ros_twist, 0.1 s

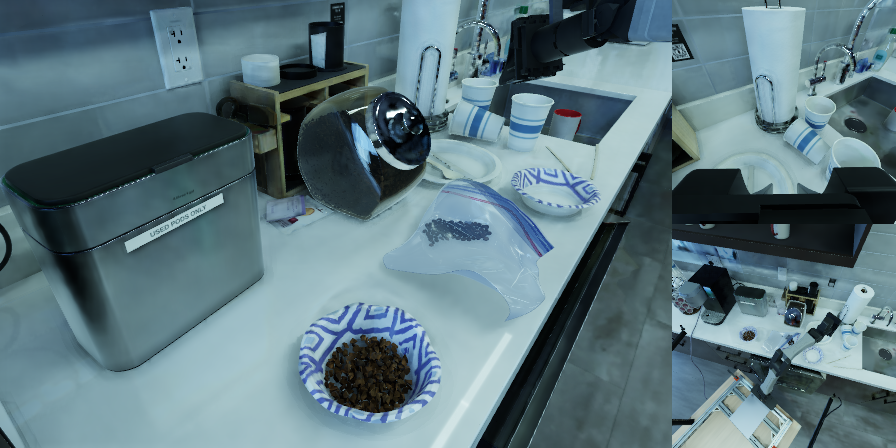R 593 -117 186, 91 -17 -39, -18 -98 1, 28. Camera 13 565 395, 74 -39 -54, -46 -89 0

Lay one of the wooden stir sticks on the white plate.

twist: {linear: {x: -0.037, y: -0.020, z: 0.041}, angular: {x: -0.01, y: -0.07, z: -0.03}}
gripper: {position: 0.028}
